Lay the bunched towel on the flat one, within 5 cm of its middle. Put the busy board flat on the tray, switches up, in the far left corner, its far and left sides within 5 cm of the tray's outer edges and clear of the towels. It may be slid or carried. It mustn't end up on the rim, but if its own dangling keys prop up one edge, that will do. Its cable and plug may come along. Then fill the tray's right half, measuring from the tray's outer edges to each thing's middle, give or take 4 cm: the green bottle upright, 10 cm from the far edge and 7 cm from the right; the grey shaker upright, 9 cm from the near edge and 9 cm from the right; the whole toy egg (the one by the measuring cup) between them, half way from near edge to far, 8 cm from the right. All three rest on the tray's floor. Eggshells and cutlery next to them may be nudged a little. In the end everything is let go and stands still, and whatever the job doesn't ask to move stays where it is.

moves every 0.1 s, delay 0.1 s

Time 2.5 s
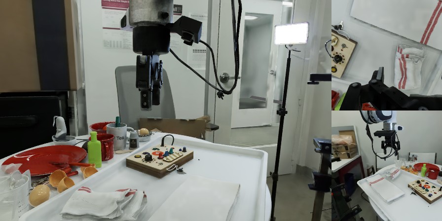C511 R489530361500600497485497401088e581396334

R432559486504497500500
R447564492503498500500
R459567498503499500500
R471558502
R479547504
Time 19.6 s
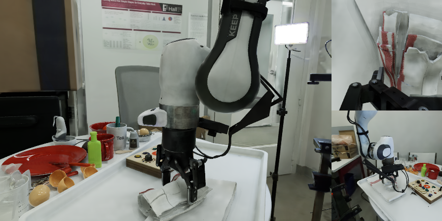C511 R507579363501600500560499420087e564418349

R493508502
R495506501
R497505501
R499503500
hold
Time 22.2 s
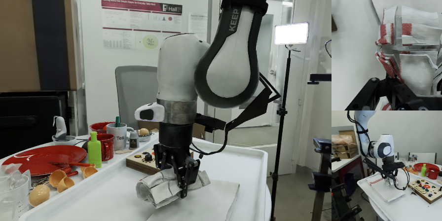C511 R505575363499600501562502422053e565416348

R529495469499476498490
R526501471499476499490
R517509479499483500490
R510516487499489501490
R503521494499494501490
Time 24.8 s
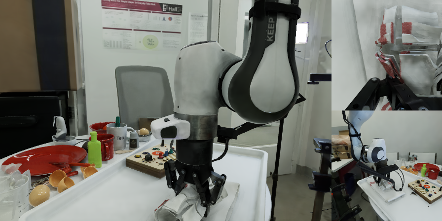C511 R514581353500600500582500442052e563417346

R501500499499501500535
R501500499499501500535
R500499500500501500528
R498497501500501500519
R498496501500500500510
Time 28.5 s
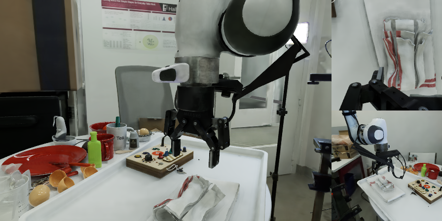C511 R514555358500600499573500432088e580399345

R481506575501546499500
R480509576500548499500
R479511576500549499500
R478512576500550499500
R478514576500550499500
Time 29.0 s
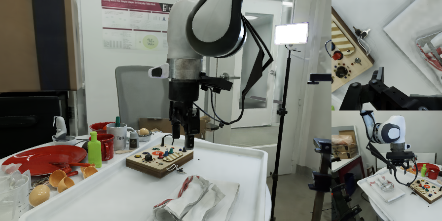C511 R510555385499600499524499403088e578404351

R478515577501550499500
R477516577501549499500
R478517575501547499500
R479517571501545498500
R482516557500535498500
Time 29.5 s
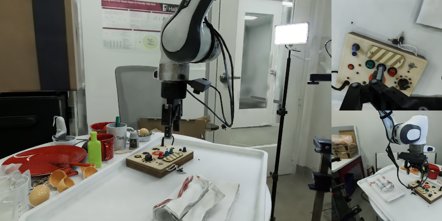C511 R504557412499600499463499407088e572413358

R484514544501526498500
R488511528501516499500
R491509516501510499500
R494506509501506499500
R497504507501504498500
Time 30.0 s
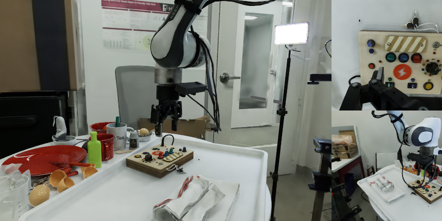C511 R501561424499600499441498419088e569422362

R498503506501503498500
R498503506501502498500
R499503506
R500503504
R500502502
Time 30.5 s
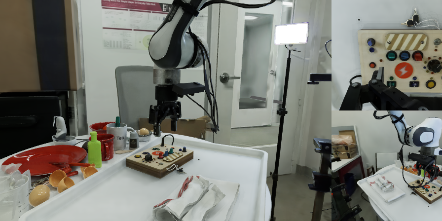C511 R500561425500600499439499421088e568423362

hold
hold
R501499500
R502498501
R502499501
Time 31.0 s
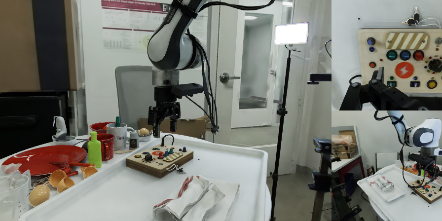C511 R499562425500600500438500421088e567424362

R502499501
R502499500
hold
hold
hold
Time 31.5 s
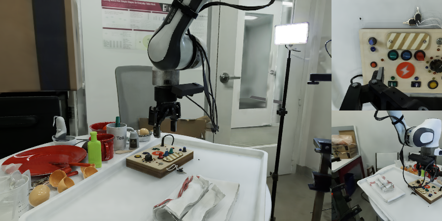C511 R500562425501600500439500421088e567424362

R501510499
R501521499
R501532499
R499541500
R495541503
R492539504501501503500
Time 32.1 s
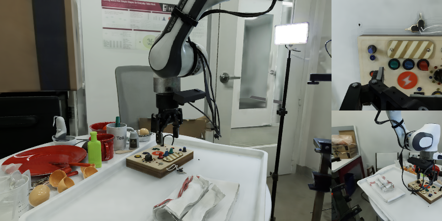C511 R502569424503600499439501421088e566427362

R490527505501501504500
R489517505501501504500
R489508505501501504500
R489504504501501504500
R490503503501501504500
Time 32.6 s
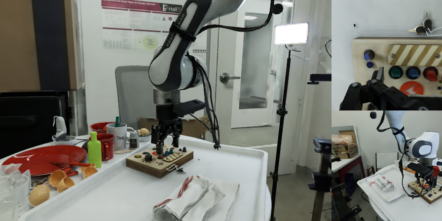C511 R502576425504600499439502421088e564433364

R492504502501500504500
R494504502501500503500
R496504501
R498503500
hold
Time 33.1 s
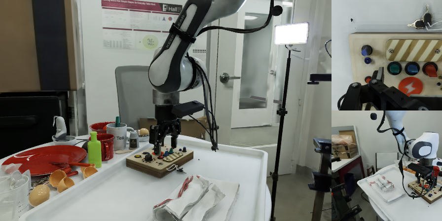C511 R500577425501600500439501421088e564434365

hold
hold
hold
hold
hold
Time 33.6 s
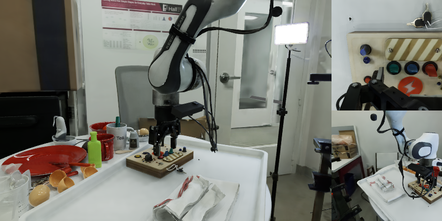C511 R500577425501600500438501421088e564434365

hold
R501499500499500500460
R501499500499500500460
R501499500500500500460
R501499500500500500460
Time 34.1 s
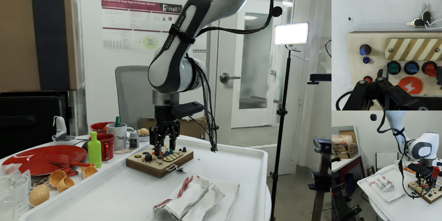C511 R500577425500600500438500421072e564434365

R501497500500500500460
R501496500500500500460
R499496494500498500460
R496495488500496500490
R492495479500493500490
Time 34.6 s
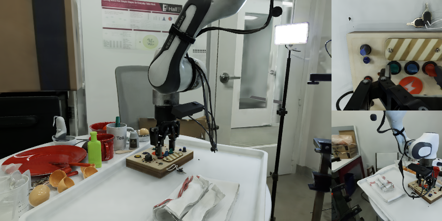C511 R500577425500600500439500421069e563434364

R487494470500492500490
R482494459500492500490
R480494452500492500490
R479494447500493499490
R479494445501494499490
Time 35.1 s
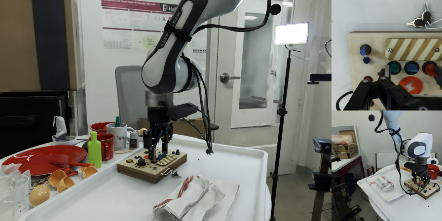C511 R493577415499600499446499416069e561434361

R479495445501496499490
R480495445501497499490
R480495446501497499490
R481495447502497499490
R481495447502497498490
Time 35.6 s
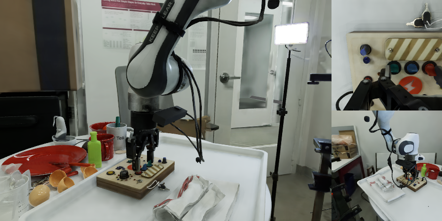C511 R483577396499600498452498412069e557433352

R481495448502498498490
R480495449502498498490
R480495451502498498490
R479496454502499498490
R478496455
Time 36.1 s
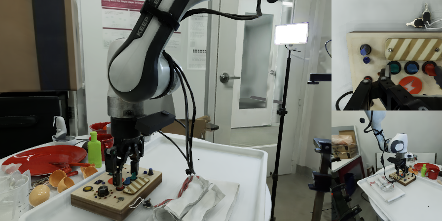C511 R474577376499600498456497410069e554433343

R479498460503500498490
R480500465503501498490
R484501474503501498490
R488502483502501498490
R494502493502501497490
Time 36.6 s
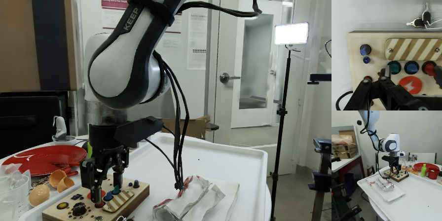C511 R466577360498600498457497410069e552434336

R498502499502501497490
R500502501502501497490
R500502501502501497490
R500502501502501497490
R501502501502501497490
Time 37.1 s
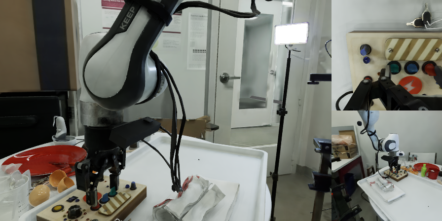C511 R465577359498600498457497410069e551435335

R501502502502501498490
R501502502
R501503502
R501503502
R501503502
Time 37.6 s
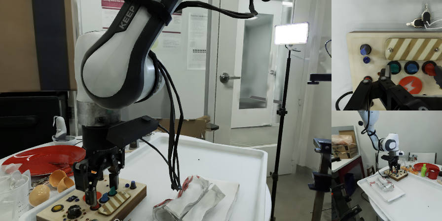C511 R465576358500600499457499410069e551435335

R501503502
R501503502
R501503502501500500519
R501503502501500500519
R501503502501500500519
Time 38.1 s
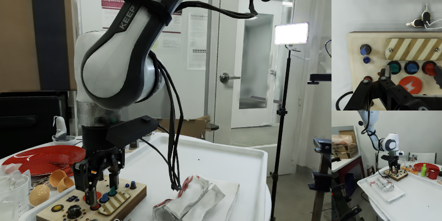C511 R465577359501600499456500410072e551436335

R500501501501500500513
R497484500500499502500
R495469500500498503500
R486461503500491508500
R480457507500485512500
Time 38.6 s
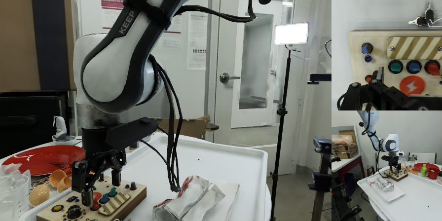C511 R464576360500600501456501410088e551436335

R468459513501477518500
R460463517500471522500
R454476520500466526500
R450486523501463529500
R449497523501463529490
